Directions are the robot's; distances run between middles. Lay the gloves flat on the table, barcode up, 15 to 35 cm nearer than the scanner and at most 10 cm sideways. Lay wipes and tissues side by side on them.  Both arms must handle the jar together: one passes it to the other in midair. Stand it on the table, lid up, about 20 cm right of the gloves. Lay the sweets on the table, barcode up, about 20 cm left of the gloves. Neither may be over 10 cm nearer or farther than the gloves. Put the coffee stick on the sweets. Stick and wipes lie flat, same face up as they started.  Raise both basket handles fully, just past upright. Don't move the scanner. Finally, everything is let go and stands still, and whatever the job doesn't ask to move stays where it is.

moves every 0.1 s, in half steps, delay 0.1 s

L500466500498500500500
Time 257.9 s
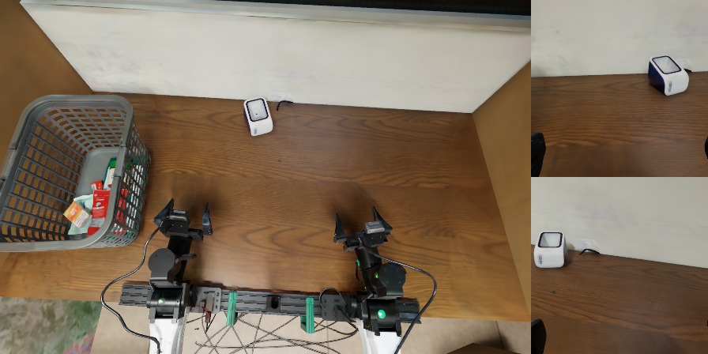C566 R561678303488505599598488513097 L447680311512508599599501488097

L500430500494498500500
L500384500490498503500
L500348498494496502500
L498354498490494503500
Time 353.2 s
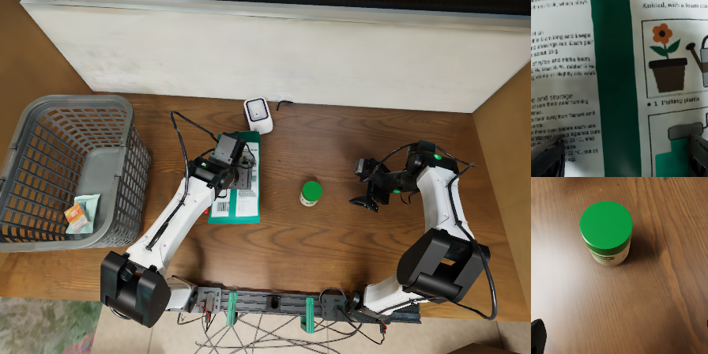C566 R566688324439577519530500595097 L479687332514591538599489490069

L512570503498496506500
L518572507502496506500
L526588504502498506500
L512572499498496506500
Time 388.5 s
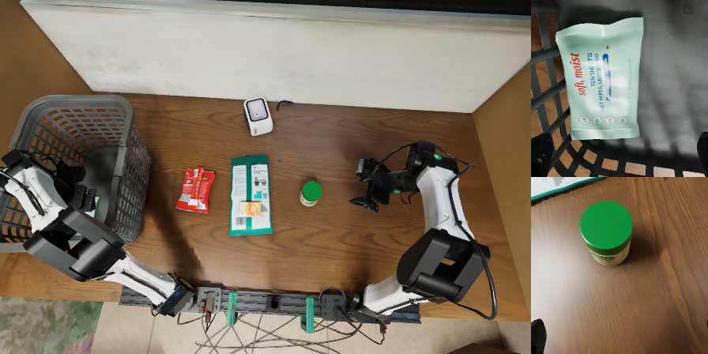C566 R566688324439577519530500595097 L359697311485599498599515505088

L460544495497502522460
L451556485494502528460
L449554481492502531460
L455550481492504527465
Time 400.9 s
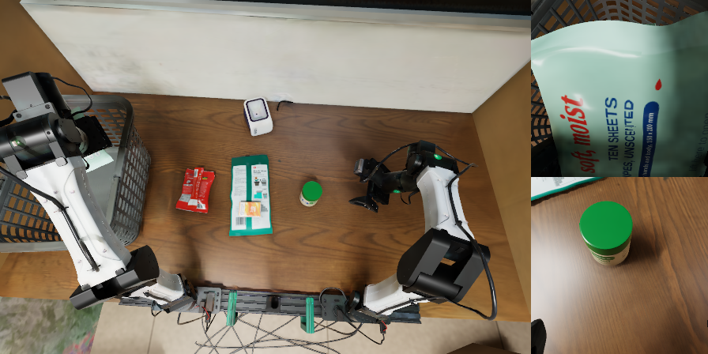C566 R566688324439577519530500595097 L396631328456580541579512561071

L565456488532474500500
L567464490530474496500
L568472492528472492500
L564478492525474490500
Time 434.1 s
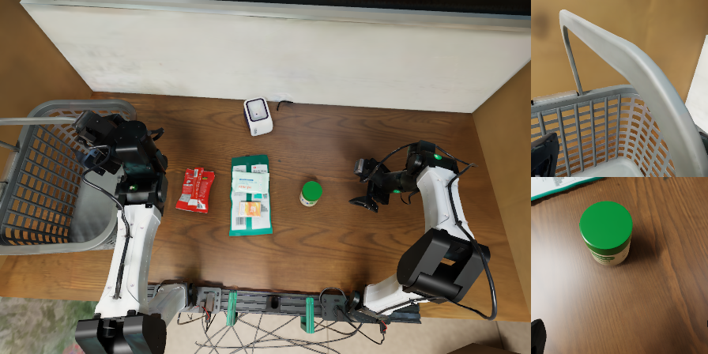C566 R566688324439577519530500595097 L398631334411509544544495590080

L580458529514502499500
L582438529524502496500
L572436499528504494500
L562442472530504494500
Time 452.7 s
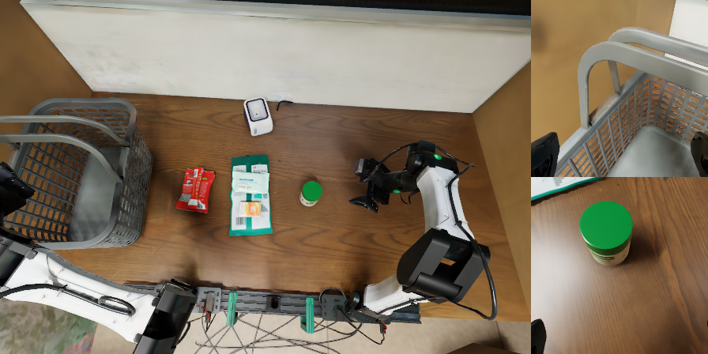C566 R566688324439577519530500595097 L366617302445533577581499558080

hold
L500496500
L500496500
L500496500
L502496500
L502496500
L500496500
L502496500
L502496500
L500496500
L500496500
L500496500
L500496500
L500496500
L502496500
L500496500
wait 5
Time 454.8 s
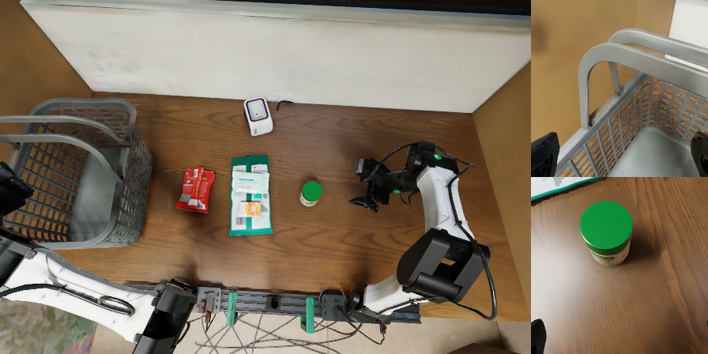C566 R566688324439577519530500595097 L366617302445533577581499558080

hold
hold
hold
hold
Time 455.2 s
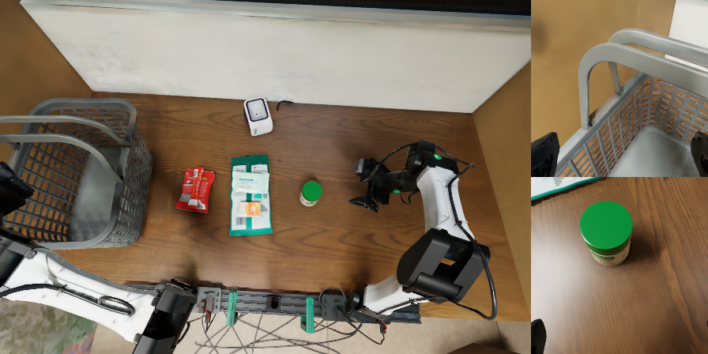C566 R566688324439577519530500595097 L366617302445533577581499558080

done
